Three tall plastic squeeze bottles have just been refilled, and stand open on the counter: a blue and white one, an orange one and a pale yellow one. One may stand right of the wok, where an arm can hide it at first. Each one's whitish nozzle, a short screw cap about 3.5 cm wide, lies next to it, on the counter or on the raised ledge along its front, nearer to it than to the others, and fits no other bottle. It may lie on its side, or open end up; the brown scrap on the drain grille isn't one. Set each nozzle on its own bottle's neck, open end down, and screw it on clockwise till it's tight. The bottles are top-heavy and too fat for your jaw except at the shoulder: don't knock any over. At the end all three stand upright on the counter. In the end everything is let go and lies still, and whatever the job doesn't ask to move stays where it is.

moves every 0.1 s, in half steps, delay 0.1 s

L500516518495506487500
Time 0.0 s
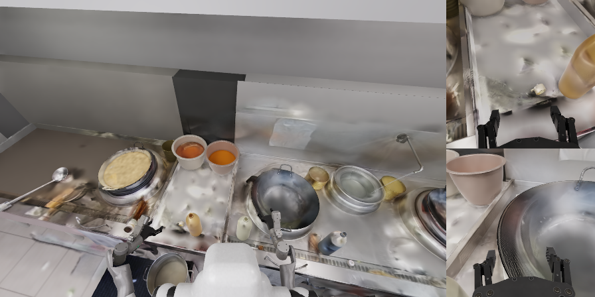C545 R565768382487526596599499514072e576761238 L400772361531558575592502461072e409750241

L499530537490514471500
L507538552481512469500
L516538556474508475500e441470582
L516522536485506485500e459472547
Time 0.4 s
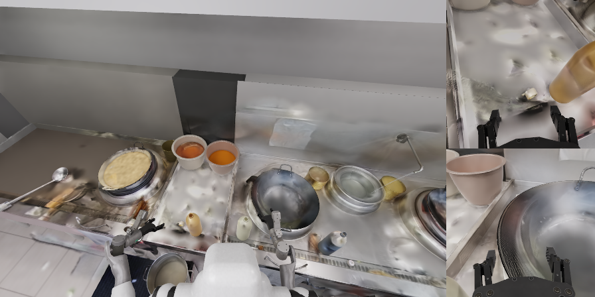C545 R565768382487526596599499514072e576761238 L402778368547558567587481455072e403748251

L517526531482502493500
L533536540476500491500
L536528544478500490500
L536534537476502484500
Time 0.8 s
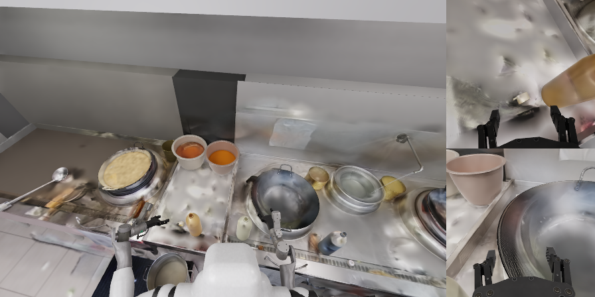C545 R565768382487526596599499514072e576761238 L408784377553564556585466459072e397744265

L540542537473504479500e486476579
L525526523483504487500e486476550
L517532515480502492500
L532544518470504486500
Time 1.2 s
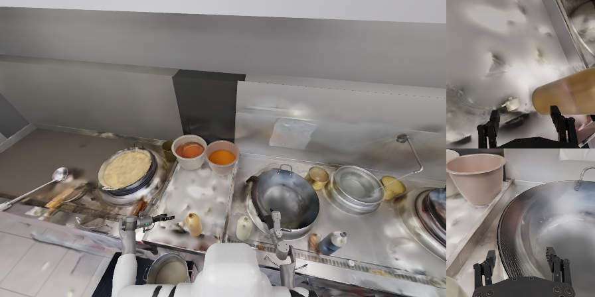C545 R565768382487526596599499514072e576761238 L413790381561565546579452463072e395741276

L537548519464502495500
L532540516465500507500
L529530512469498517500e505478556
L522526508472498524500e506478548
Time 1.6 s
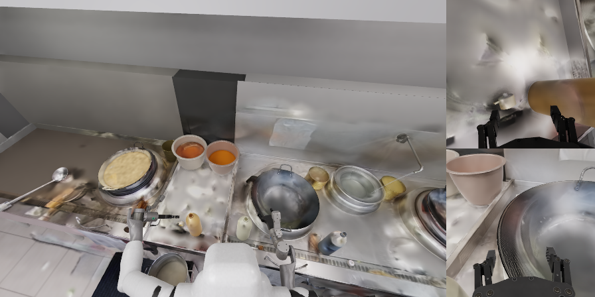C545 R565768382487526596599499514072e576761238 L420800384561574528579444476072e397738290

L513522501474500530500
L517516505475500528500
L499528494469498539500e478380572
L489532488466496544500e499384584
